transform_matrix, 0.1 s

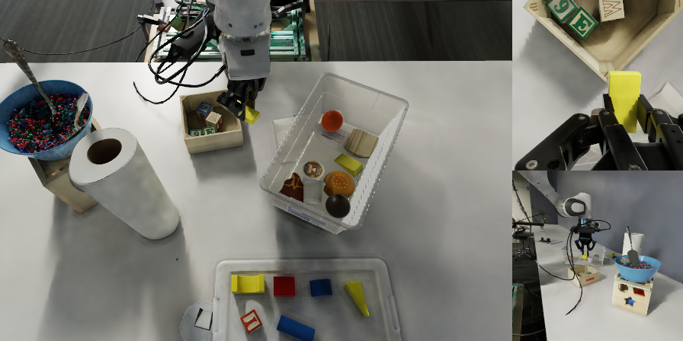R 478 76 126, 1 -2 -100, -81 59 -2, 28. Camera 918 110 670, -48 -2 -88, -1 100 -1
matrix: -0.590 -0.808 0.011 0.478 -0.808 0.589 -0.024 0.076 0.013 -0.023 -1.000 0.126; gripper: 0.028

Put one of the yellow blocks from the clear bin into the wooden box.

matrix: -0.596 -0.802 0.026 0.466 -0.803 0.596 -0.013 0.036 -0.004 -0.028 -1.000 0.119; gripper: 0.000
